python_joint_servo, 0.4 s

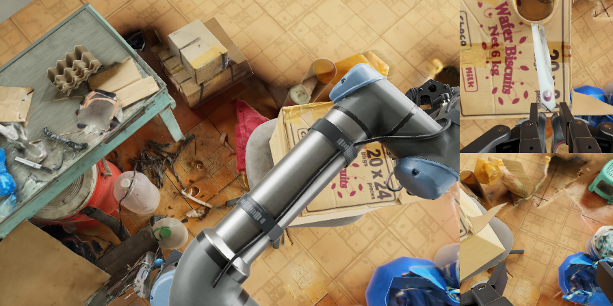R joints -72 -54 -113 -76 83 14, 375 -332 548, 48 2 -88, 3 -100 -1, 87. L joints -108 -103 -71 -96 90 -52, 517 -25 489, 0 0 -100, 56 -83 0, 23. Camera 181 225 1297, 20 10 -97, 46 -89 0
right.servo_j([-1.255, -0.941, -1.968, -1.321, 1.445, 0.243])
right.gripper.move(0.087)
left.servo_j([-1.878, -1.799, -1.240, -1.675, 1.573, -0.911])
left.gripper.move(0.023)

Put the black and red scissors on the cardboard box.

left.servo_j([-1.877, -1.823, -1.462, -1.430, 1.573, -0.910])
left.gripper.move(0.000)
